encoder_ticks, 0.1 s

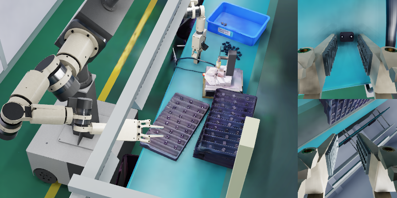R joints 70 1 122 120 133 2 -15, 592 -469 289, 81 49 -32, -22 77 60, 24. L joints -50 75 35 -90 -107 61 -54, 575 286 18, 0 0 -100, -21 -98 0, 26. Base. Head 0 60. Camera 929 -1647 1761, -21 66 -72, 95 31 0
2840,2063,3431,3414,3564,2076,1881,24,1483,2899,2441,1020,831,2738,1437,26,0,0,2048,2049,2730

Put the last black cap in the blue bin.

2840,2063,3431,3414,3564,2076,1881,24,1487,2900,2442,1022,833,2733,1437,0,0,0,2048,2048,2731
